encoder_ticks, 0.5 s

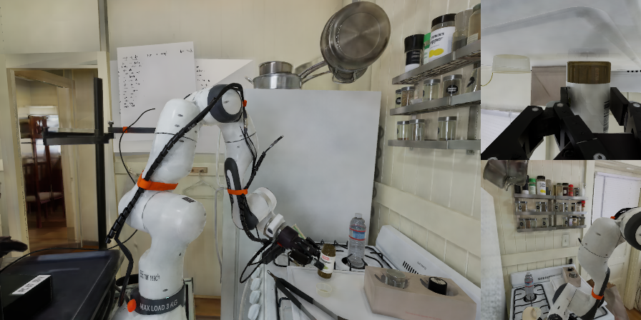R joints 47 16 -16 -142 -88 116 155, 504 52 114, 60 -72 -34, 77 64 0, 44. Camera 64 -611 522, 22 97 -10, 98 -22 3
2580,2227,1869,431,1052,3369,3808,44

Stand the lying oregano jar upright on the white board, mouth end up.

2609,2262,1885,428,1068,3299,3857,4
